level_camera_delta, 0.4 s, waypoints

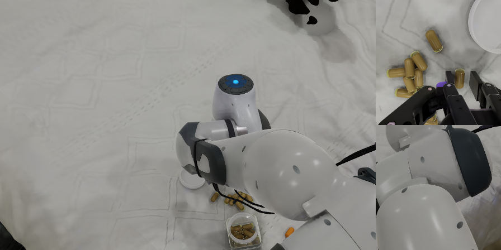R 94 987 604, 1 100 0, -48 0 88, 26. Camera 1011, 0 79 61, 100 0 0

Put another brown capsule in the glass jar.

R500498499500500500501
